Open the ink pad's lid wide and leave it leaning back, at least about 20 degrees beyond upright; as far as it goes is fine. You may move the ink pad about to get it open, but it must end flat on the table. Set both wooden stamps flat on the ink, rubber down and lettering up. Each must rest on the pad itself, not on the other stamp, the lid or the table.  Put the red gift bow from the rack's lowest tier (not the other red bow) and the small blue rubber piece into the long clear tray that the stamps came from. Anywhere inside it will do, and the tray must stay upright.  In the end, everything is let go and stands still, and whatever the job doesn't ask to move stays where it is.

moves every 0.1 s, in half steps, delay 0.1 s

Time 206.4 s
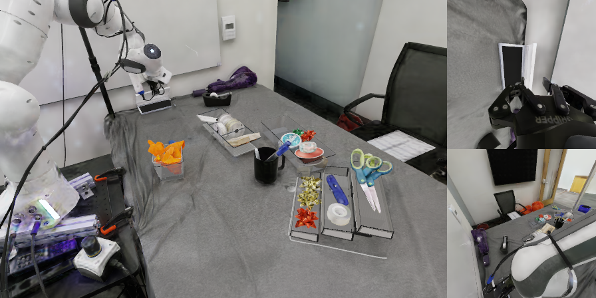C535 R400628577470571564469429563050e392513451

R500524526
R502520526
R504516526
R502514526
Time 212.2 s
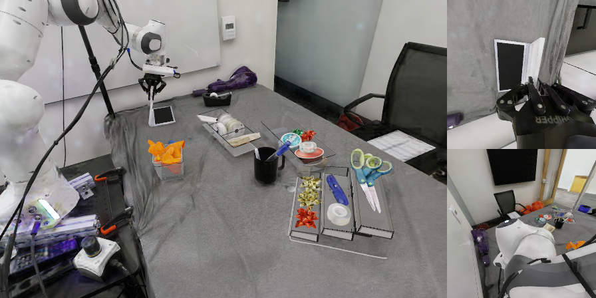C535 R403630550472596491410471468010e387514453

R505500441503456492490
R503500453503468495490
R504500459503472495490
R504500461505472495490
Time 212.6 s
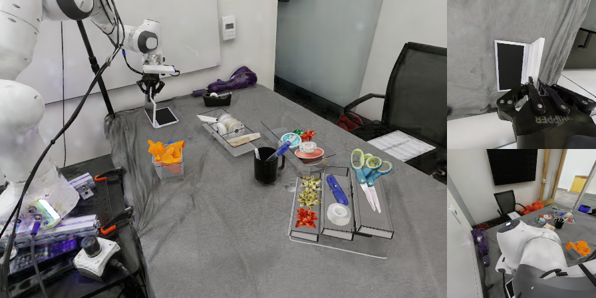C535 R404630545478597487416475453010e386510451

R506500461505470495490
R506500459505468495490
R505500463505474495490
R502500469504480497490
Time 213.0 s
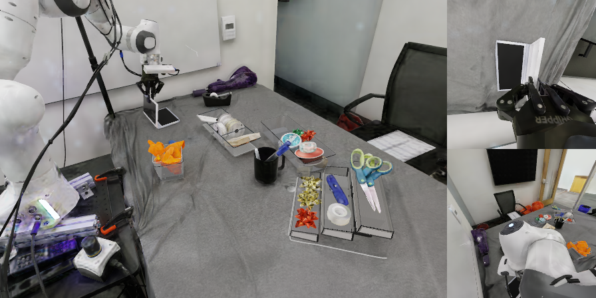C535 R405630542482597487421478444010e385508449

R500500476502486498490
R501502478502488500490
R501502482502490500490
R501502482502492500490
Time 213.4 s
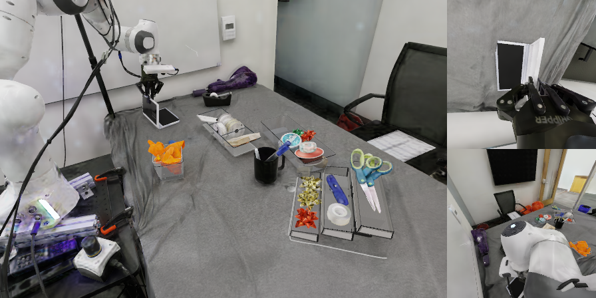C535 R405630541484598486423479440010e385507449

R500502484502494500490
R500502486
R500502488
R501502492
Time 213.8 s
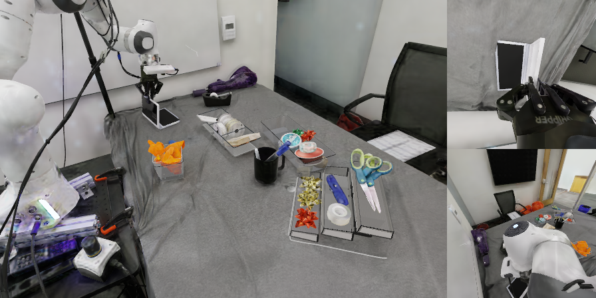C535 R405630539484598487424480438010e384506448

R499502494
hold
hold
R482492487500500502526
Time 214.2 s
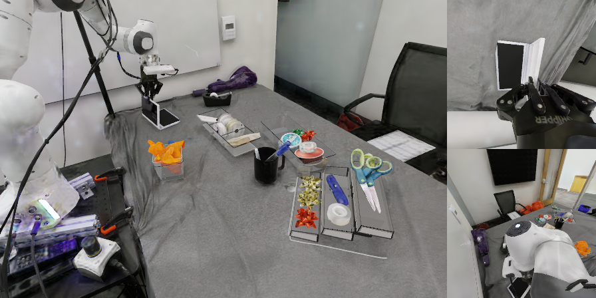C535 R405630538485598487425480437010e384505447

R466482473500500502526
R450482461497500505525
R440478460495502507516
R436480463495502509507
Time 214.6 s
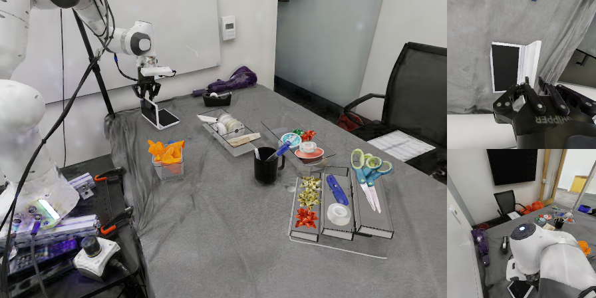C535 R402630533484598485426478437032e383502445

R432486464494504513500
R432494466494506513500
R435500469494506515500
R440506475494506513500
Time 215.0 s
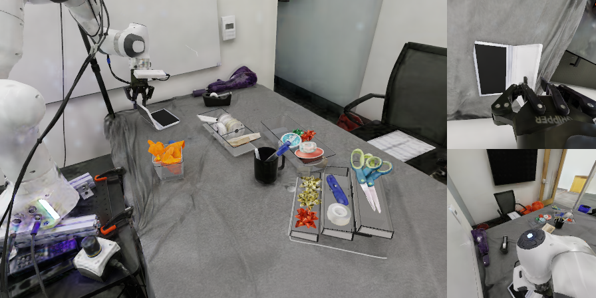C535 R394631526481596481427473437036e381499443

R444508480496506513500
R452508489498506510500
R459506496499506510500
R492480527508506501500
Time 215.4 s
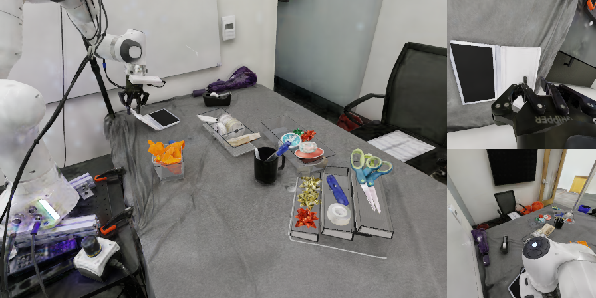C535 R388635520477595477428468438036e381499443

R524456555515506492500
R550434576520504485500
R565422583521504481500
R571418586521504479500
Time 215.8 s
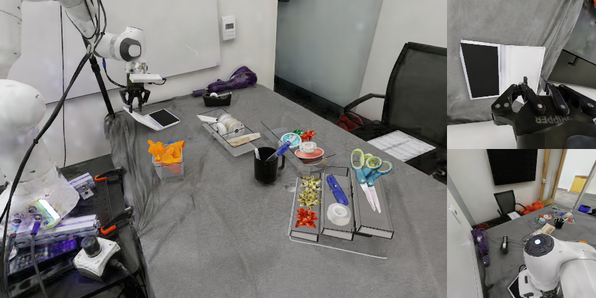C535 R392631524481597482427474437036e380498441

R572422588521506477500
R548444568516506484500
R523466549509508491500
R507482533503508495500
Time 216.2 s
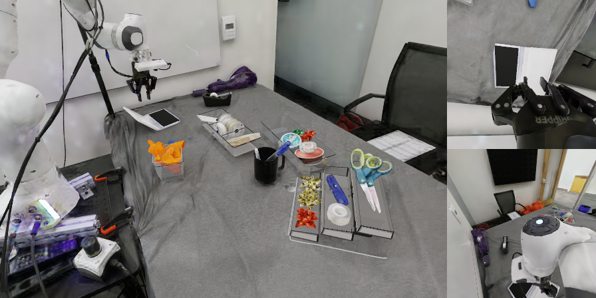C535 R402622532491599492426487434036e380495439

R500488528502508498500
R500490528502506498500
R500490528502506498500
R500492524502506498500
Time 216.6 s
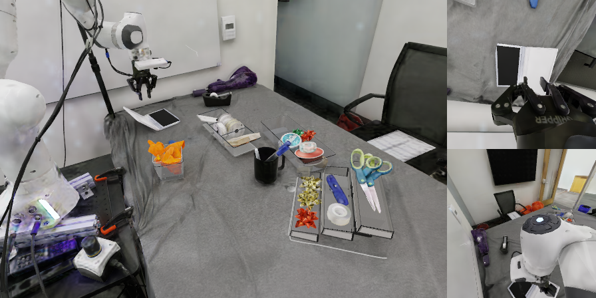C535 R402621534491599493425489435036e380495439

R501496518
R501502510
R501504504
R500504500
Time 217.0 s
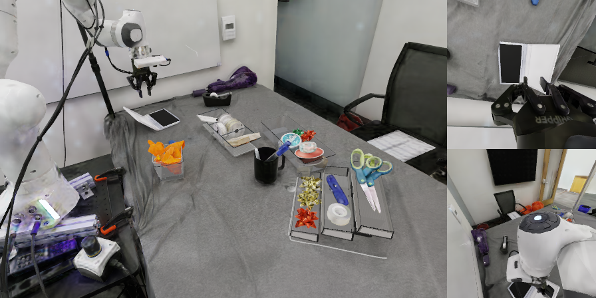C535 R402620537492600494423490437036e379495440

hold
R499498496
R499496496
R499496494
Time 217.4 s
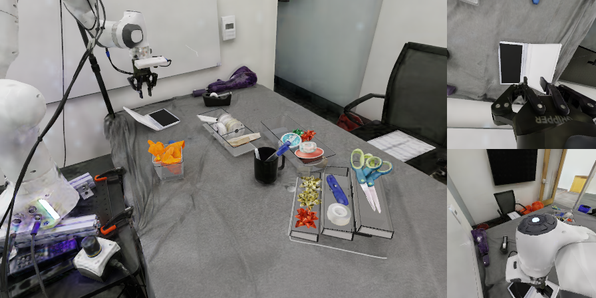C535 R402621537492600494423490437036e380496440

R499496494
R499498494
R499498496
R499496496
R500496498
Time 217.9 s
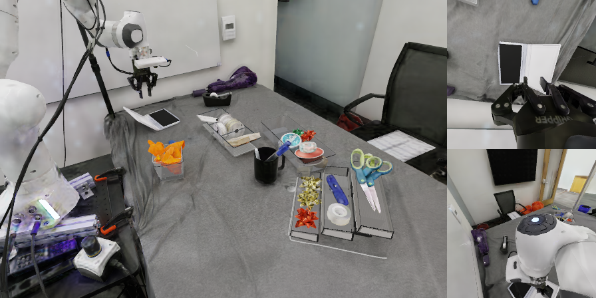C535 R402621537492599493423490437036e380496440

hold
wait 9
R517502493e506500497
R568504480502502500500e518500495
R639508455502506500500e537502489
